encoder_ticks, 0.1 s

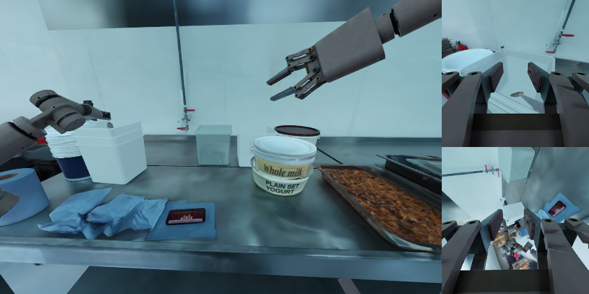R joints 71 54 -20 -68 132 61 113, 461 -137 465, 63 64 -44, -44 -18 -88, 37. L joints -10 45 -29 -71 -31 78 -52, 757 569 350, 91 31 -29, 33 -95 0, 44. Torso joints 0. Base. Head 0 19. Camera 44 1 452, 94 1 -33, 0 -100 -1
2861,2667,1817,1271,3548,2745,3337,37,1933,2562,1713,1237,1695,2930,1455,44,0,0,0,2048,2048,2264

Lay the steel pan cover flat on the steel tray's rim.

2861,2667,1817,1271,3548,2745,3337,38,1916,2568,1713,1252,1690,2931,1466,45,0,0,0,2048,2048,2263
